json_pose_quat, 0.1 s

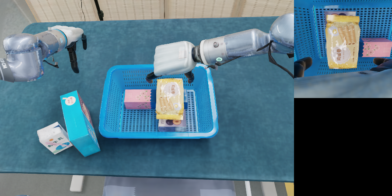R 402 3 180, 0 0 -100, -3 100 0, 99, tips -12 72 137, -19 157 139, -24 80 87, -36 83 68, -53 81 63. L 487 293 173, -9 -17 -98, 99 2 -10, 99, tips 6 67 138, 17 156 141, 23 75 89, 35 81 71, 51 82 61. Camera 3 -1 712, 53 10 -84, 8 -99 -7
{"right": {"position": [0.402, 0.003, 0.180], "rotation": [0.002, 0.013, -1.000, -0.001], "gripper": 0.099, "thumb": [-0.012, 0.072, 0.137], "index": [-0.019, 0.157, 0.139], "middle": [-0.024, 0.080, 0.087], "ring": [-0.036, 0.083, 0.068], "little": [-0.053, 0.081, 0.063]}, "left": {"position": [0.487, 0.293, 0.173], "rotation": [0.025, 0.693, 0.715, -0.093], "gripper": 0.099, "thumb": [0.006, 0.067, 0.138], "index": [0.017, 0.156, 0.141], "middle": [0.023, 0.075, 0.089], "ring": [0.035, 0.081, 0.071], "little": [0.051, 0.082, 0.061]}}

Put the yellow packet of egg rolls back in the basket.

{"right": {"position": [0.403, 0.003, 0.188], "rotation": [0.001, 0.014, -1.000, -0.002], "gripper": 0.104, "thumb": [-0.012, 0.072, 0.136]}, "left": {"rotation": [0.025, 0.692, 0.715, -0.093], "gripper": 0.105, "thumb": [0.005, 0.068, 0.138], "index": [0.017, 0.155, 0.141]}}
